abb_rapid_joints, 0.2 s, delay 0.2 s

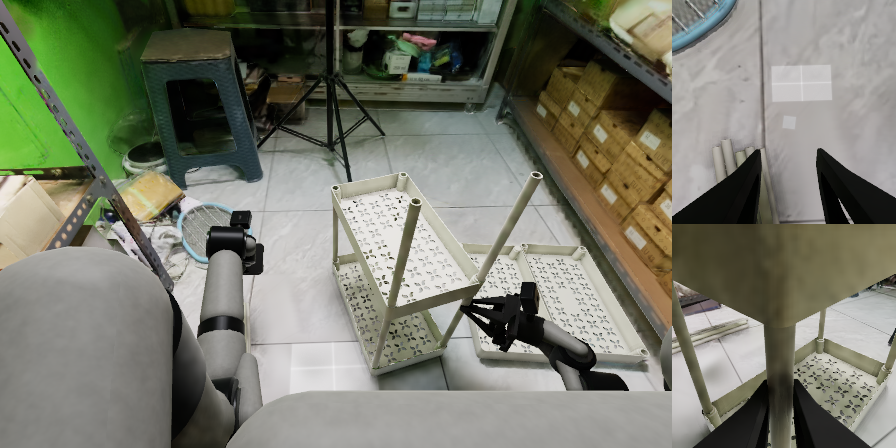R joints 22 38 4 -85 30 -32 -72, 417 -210 225, 46 88 -8, 89 -46 0, 14. L joints 2 2 10 -95 -12 61 -18, 563 269 174, 50 -1 -87, 2 -100 2, 36. Torso joints 99. Base. Camera 64 62 827, 70 -1 -72, 0 -100 1
T_ROB_R: MoveAbsJ [21.9,37.7,3.8,-84.8,30.0,-32.3,-71.6], vmax, fine, tool0;
T_ROB_R: g_MoveTo 14.2;
T_ROB_L: MoveAbsJ [2.2,2.3,9.7,-94.9,-12.4,61.4,-17.9], vmax, fine, tool0;
T_ROB_L: g_MoveTo 35.8;
Set_torso [99.3];
Set_base [0.0,0.0,0.0];

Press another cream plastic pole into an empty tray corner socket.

T_ROB_R: MoveAbsJ [22.7,38.5,3.8,-85.0,30.7,-33.2,-73.5], vmax, fine, tool0;
T_ROB_R: g_MoveTo 0.0;
T_ROB_L: MoveAbsJ [3.2,2.3,10.5,-93.5,-12.8,67.1,-17.2], vmax, fine, tool0;
T_ROB_L: g_MoveTo 36.0;
